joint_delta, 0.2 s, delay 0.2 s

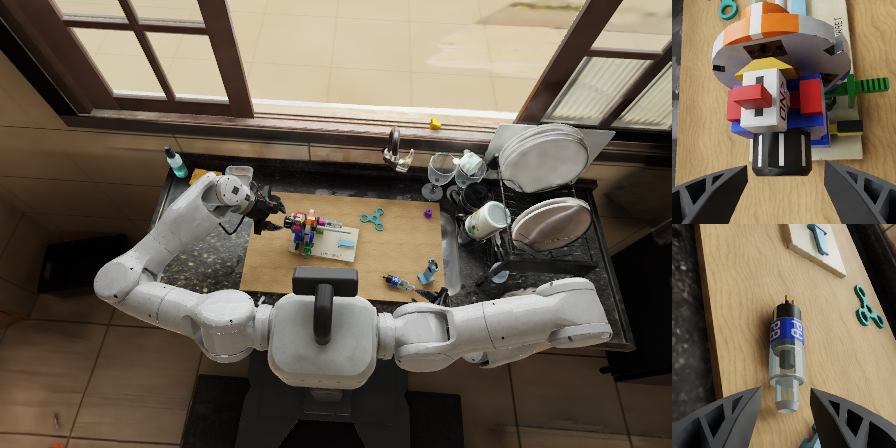R joints 80 -33 -169 -136 -6 -19 -48, 190 -272 67, 65 53 -54, 73 -25 64, 28. L joints 32 -18 -34 -114 -20 23 -68, 389 167 153, 17 -51 -85, -96 12 -26, 54. Camera -178 -25 1209, 47 2 -88, 6 -100 1

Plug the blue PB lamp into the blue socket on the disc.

R450518542528509498487500 L500500500500500500500501
